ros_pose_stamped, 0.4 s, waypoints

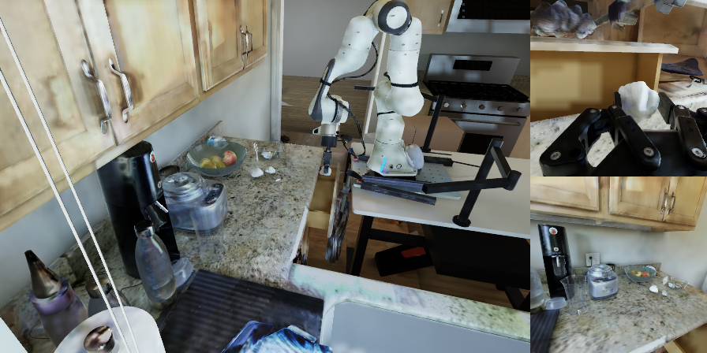R 258 91 49, -2 42 -91, 1 91 42, 48. Camera 275 1339 751, 19 -84 -52, -98 -22 0
pose: {position: {x: 0.2575, y: 0.0913, z: 0.0492}, orientation: {x: -0.001, y: -0.976, z: -0.218, w: 0.009}}
gripper: {position: 0.0483}

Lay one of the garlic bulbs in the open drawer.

pose: {position: {x: 0.2560, y: 0.0742, z: -0.0382}, orientation: {x: 0.003, y: -0.984, z: -0.178, w: 0.008}}
gripper: {position: 0.0079}
